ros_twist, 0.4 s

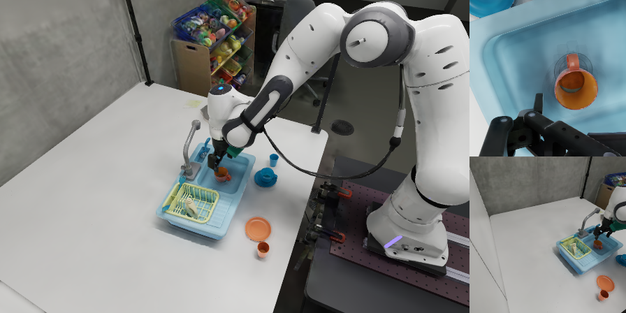R 605 -52 133, 0 1 -100, 20 98 1, 88. Camera 295 543 907, 27 -62 -74, -92 -40 0

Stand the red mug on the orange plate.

twist: {linear: {x: 0.001, y: 0.000, z: -0.002}, angular: {x: 0.00, y: -0.01, z: 0.01}}
gripper: {position: 0.088}
